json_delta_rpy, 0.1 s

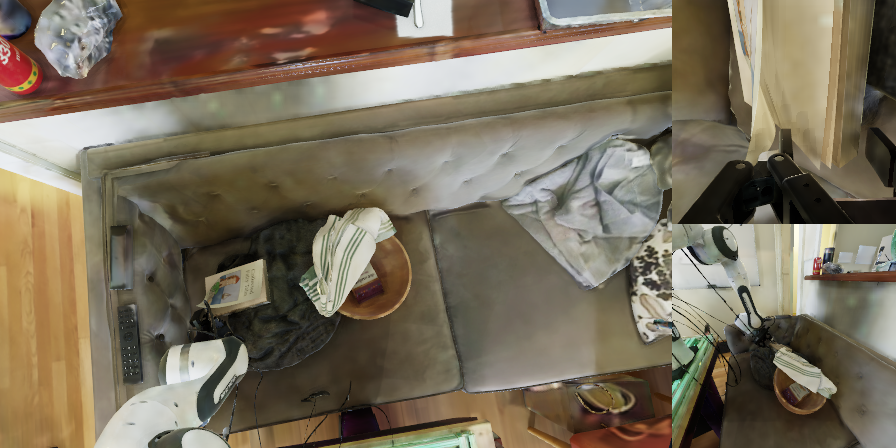R 426 361 -182, 61 4 -79, -76 -23 -60, 53. Camera 450 3 1028, 15 -3 -99, -16 -99 0

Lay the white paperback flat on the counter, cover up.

{"arm": {"position": {"x": 0.2, "y": -0.2, "z": 0.6}}}
